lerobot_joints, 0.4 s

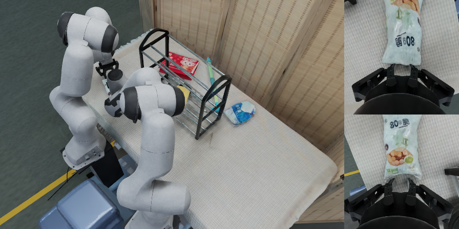R joints 38 38 26 -115 -37 157 -24, 261 329 21, 7 17 -98, 94 -35 1, 40. L joints -1 25 39 -139 -37 146 134, 342 545 19, -4 -12 -99, -94 35 0, 40. Camera -145 -490 1299, 37 38 -85, 72 -70 0
{"right_j1.pos": 38.4, "right_j2.pos": 38.2, "right_j3.pos": 25.6, "right_j4.pos": -115.1, "right_j5.pos": -37.4, "right_j6.pos": 157.1, "right_j7.pos": -23.6, "right_grip.pos": 47, "left_j1.pos": -1.0, "left_j2.pos": 24.6, "left_j3.pos": 39.0, "left_j4.pos": -138.6, "left_j5.pos": -36.6, "left_j6.pos": 146.4, "left_j7.pos": 134.3, "left_grip.pos": 47}

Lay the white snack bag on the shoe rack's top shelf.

{"right_j1.pos": 36.8, "right_j2.pos": 37.8, "right_j3.pos": 27.8, "right_j4.pos": -112.8, "right_j5.pos": -35.5, "right_j6.pos": 155.1, "right_j7.pos": -26.1, "right_grip.pos": 47, "left_j1.pos": -5.2, "left_j2.pos": 20.0, "left_j3.pos": 41.9, "left_j4.pos": -142.6, "left_j5.pos": -33.4, "left_j6.pos": 145.4, "left_j7.pos": 130.2, "left_grip.pos": 47}
